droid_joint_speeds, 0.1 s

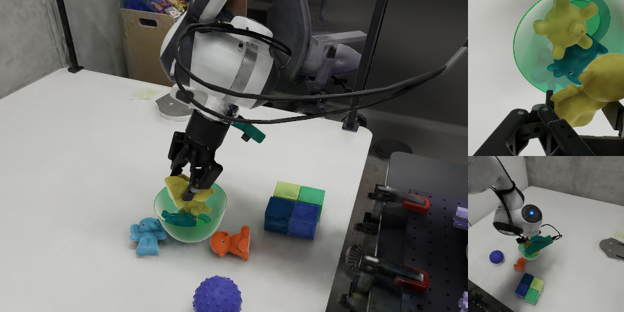R joints -22 35 21 -125 61 166 -123, 582 13 127, 29 38 -88, -85 52 -6, 55. Camera 259 519 640, 31 -75 -59, -93 -38 0

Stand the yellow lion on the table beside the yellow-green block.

[0.00, 0.00, 0.00, 0.00, -0.01, 0.00, 0.01, 0.83]
